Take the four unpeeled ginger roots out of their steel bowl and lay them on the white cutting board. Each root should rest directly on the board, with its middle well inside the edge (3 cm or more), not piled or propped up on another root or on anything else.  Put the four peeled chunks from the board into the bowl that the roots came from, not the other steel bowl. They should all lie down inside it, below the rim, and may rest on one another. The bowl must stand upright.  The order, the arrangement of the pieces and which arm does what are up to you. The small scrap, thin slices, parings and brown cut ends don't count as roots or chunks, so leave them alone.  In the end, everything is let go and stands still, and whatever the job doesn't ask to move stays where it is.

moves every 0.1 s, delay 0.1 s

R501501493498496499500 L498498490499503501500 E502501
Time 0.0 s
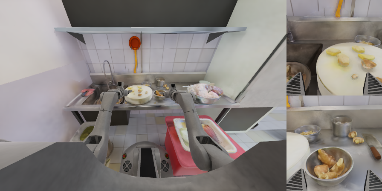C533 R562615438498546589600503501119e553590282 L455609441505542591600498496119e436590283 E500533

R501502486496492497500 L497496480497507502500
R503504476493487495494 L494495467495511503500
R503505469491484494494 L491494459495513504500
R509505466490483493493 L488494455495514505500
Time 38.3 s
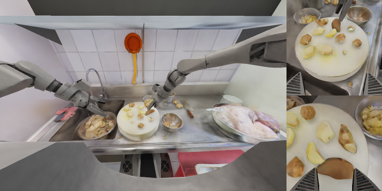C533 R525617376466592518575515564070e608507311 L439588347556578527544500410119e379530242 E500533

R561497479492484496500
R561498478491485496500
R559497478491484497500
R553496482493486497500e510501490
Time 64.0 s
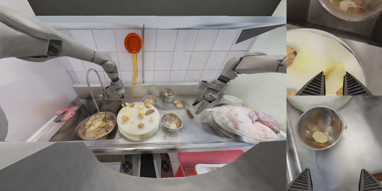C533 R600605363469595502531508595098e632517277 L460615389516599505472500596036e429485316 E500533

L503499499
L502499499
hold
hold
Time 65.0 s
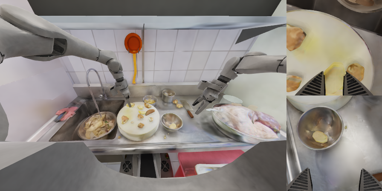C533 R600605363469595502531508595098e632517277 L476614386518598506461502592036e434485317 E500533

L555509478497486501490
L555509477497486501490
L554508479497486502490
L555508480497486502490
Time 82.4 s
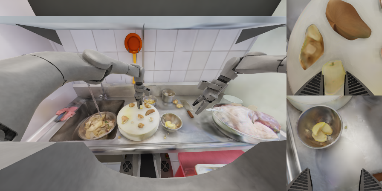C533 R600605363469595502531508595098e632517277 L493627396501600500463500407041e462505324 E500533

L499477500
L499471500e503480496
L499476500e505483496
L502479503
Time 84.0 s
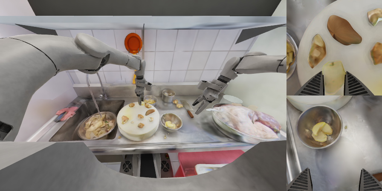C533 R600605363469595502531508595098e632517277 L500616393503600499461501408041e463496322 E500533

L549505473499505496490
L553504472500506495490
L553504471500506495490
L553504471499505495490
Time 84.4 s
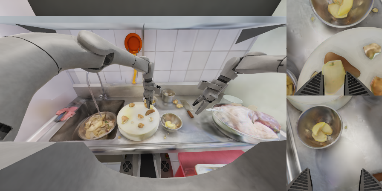C533 R600605363469595502531508595098e632517277 L521617382511599498454503411041e467495321 E500533

L553505471499505495490
L554506470499506495490
L554508469499506495490
L554509470499506495490
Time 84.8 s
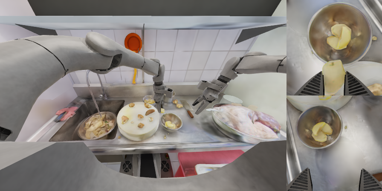C533 R600605363469595502531508595098e632517277 L546619369519598496446507416041e475498319 E500533

L548514473499505495490
L544518476499504496490
L530525483499503497490
L518529489e509528499
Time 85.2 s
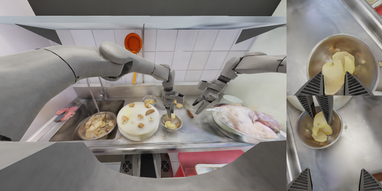C533 R600605363469595502531508595098e632517277 L561625362524597494443509419041e481503317 E500533

L506527495e503525501
L499525496
L497518500
L499514501
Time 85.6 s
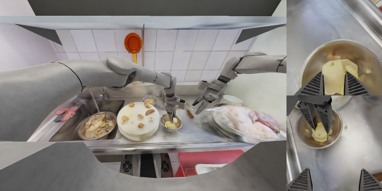C533 R600605363469595502531508595098e632517277 L563634360524597493442509419040e483510317 E500533

L500508501500500500514
L499504501500500500513
L498502501501500501512
L498501501
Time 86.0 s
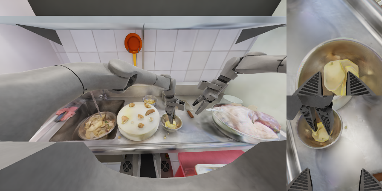C533 R600605363469595502531508595098e632517277 L563635360525597493442509419051e484512317 E500533

L498501502
L498501503
L498501502
hold
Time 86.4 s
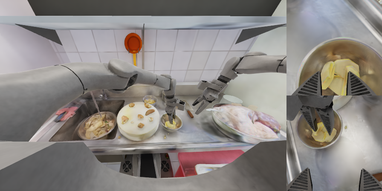C533 R600605363469595502531508595098e632517277 L563635361524597494442509419051e484512317 E500533

hold
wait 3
L499491499
L498481500
L497466503500500499506
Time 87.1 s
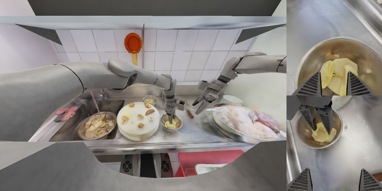C533 R600605363469595502531508595098e632517277 L562633360523597494442509419051e482509317 E500533

L495457503500500499506
L490451505500499500525
L487448506500499500523e476470504
L487452506500499499527e477474503
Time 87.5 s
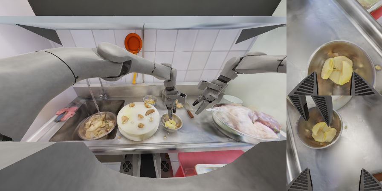C533 R600605363469595502531508595098e632517277 L559614360524597493442509419076e476499318 E500533

L486460507500499500518
L491470505500500500515
L496478503500500499508
L499489500500500499505
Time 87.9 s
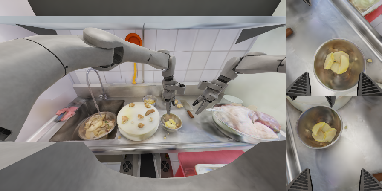C533 R600605363469595502531508595098e632517277 L554603363523597494442509419098e471492319 E500533

L501495499
L502497499
L502497500
L502498500
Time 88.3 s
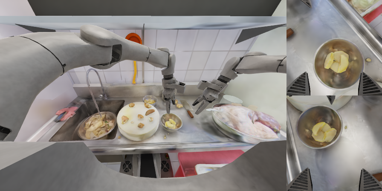C533 R600605363469595502531508595098e632517277 L554602362523597494442509419100e470490318 E500533

L502498500
L502498500
L501498500
hold
hold
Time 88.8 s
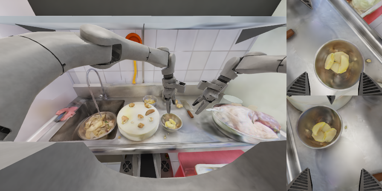C533 R600605363469595502531508595098e632517277 L555602362524597494442509419100e470490318 E500533

hold
hold
hold
hold
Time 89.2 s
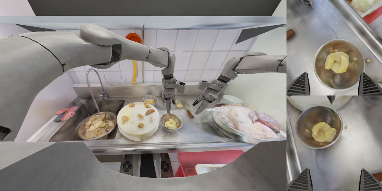C533 R600605363469595502531508595098e632517277 L555602362524597494442509419100e470490318 E500533

hold
hold
hold
hold
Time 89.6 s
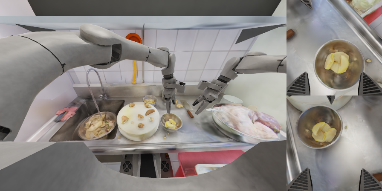C533 R600605363469595502531508595098e632517277 L555602362524597494442509419100e470490318 E500533

hold
hold
hold
hold
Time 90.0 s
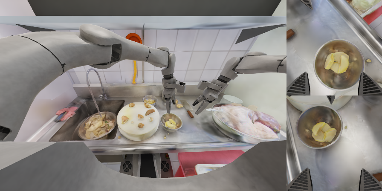C533 R600605363469595502531508595098e632517277 L555602362524597494442509419100e470490318 E500533

done
